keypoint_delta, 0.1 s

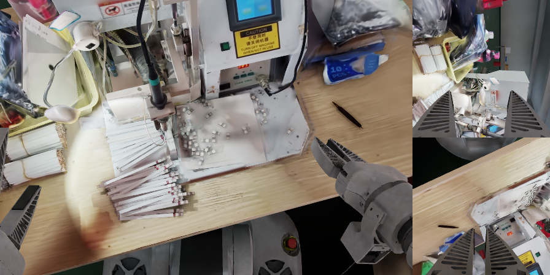R 210 713 238, -25 66 71, -93 -36 1, 24. L -257 556 157, 2 34 94, -1 -94 34, 119. Camera 798, 0 94 33, 100 0 0

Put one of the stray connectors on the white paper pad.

R496494519502495505507509497
